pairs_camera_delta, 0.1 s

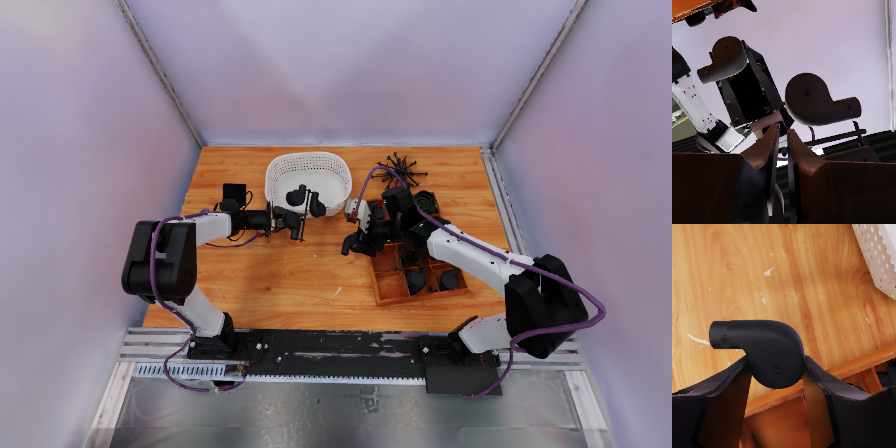R 55 50 817, -77 13 62, 22 -86 46, 40. L -101 -18 818, 95 0 32, -6 -98 19, 4. Camera 853, -2 -51 -86

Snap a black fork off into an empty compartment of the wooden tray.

R: position x=+47 y=+14 z=-2 rotation rx=-3.8 ry=+8.5 rz=-6.8 grip=-40 | L: position x=+1 y=+2 z=-1 rotation rx=-0.5 ry=+0.6 rz=+0.4 grip=-4
